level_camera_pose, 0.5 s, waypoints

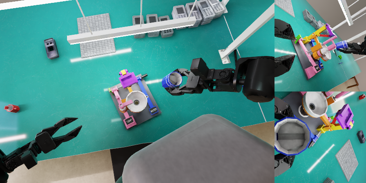R 144 687 241, -66 71 25, 35 0 94, 64. L -267 710 53, 79 28 54, 37 48 -79, 36. Camera 861, 0 96 27, 100 0 0
R536672310434571525535500594064 L433677263579528554537548421036

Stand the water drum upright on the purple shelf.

R502655323452576544575509565023 L433677263579528554538548421037
